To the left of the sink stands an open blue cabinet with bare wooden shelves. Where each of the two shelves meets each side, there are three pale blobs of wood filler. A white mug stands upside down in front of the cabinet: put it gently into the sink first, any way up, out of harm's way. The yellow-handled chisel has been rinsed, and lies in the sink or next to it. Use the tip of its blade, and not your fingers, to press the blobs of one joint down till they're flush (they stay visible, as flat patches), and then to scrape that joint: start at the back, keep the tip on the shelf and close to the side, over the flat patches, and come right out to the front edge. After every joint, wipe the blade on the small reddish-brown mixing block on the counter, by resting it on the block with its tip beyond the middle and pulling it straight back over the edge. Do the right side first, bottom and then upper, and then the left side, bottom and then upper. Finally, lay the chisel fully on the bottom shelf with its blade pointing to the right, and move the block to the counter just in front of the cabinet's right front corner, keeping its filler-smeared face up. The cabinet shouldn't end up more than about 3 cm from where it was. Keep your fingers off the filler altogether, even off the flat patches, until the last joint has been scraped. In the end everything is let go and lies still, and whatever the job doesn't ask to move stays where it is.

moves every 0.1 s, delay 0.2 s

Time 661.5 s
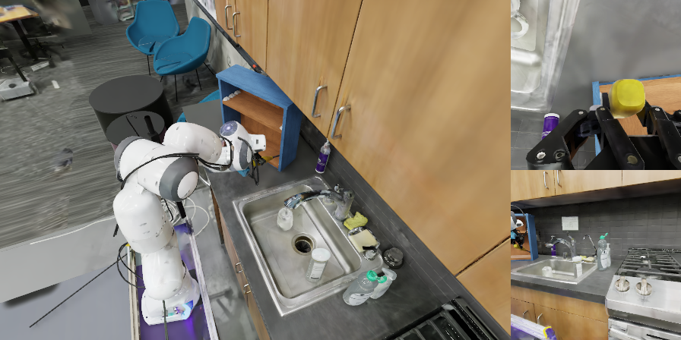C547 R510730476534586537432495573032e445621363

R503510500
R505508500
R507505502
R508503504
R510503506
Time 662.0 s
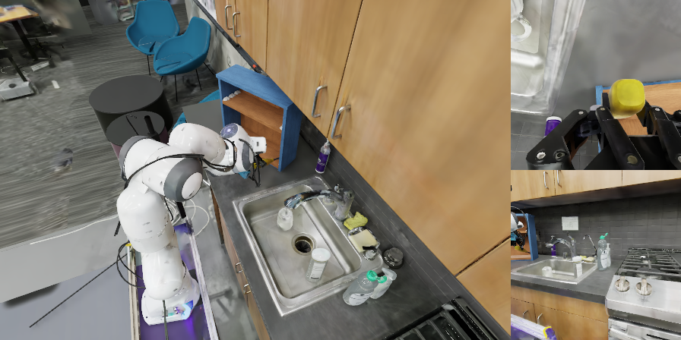C547 R511733476534587536432496574032e447621364

R510503507
R508502506
R506502504
R504501503
R502501501
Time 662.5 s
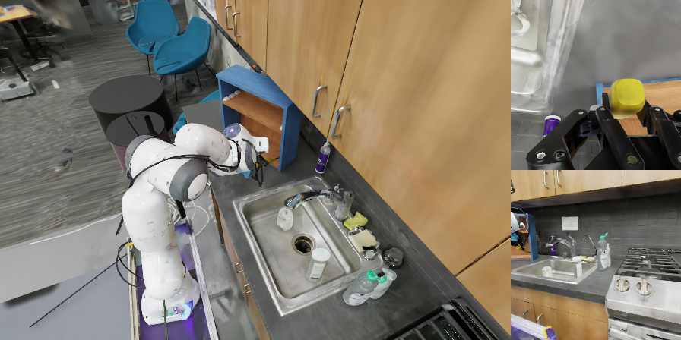C547 R513734477534587537432495573032e450622365

hold
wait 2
R500504498
R499507497
R496507492
R493507488
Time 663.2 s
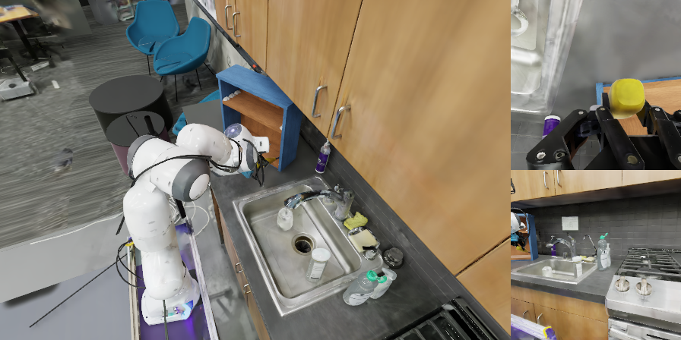C547 R513734478534587537432495573032e451623365

R489505483
R485504478
R483502474
R481499471
R480497470
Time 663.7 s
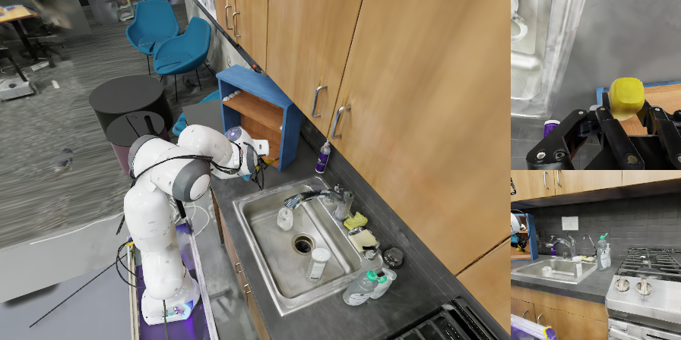C547 R512737475533587538432493573032e450622364

R479497469
R479497469
R479498469
R480498469
R481499469
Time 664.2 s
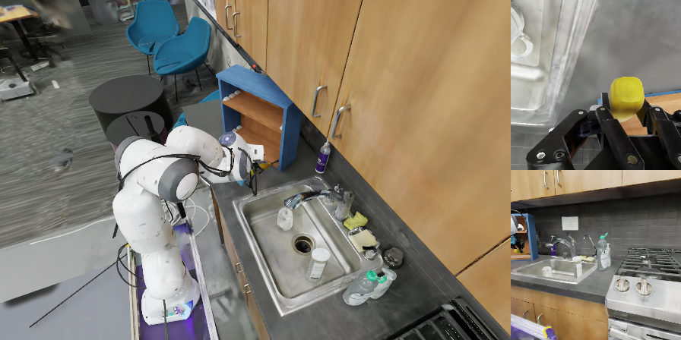C547 R506737470532587538433493574032e444620362

R481499469500499497490
R481499469500499497490
R481499469500499497490
R482498470
R482498470
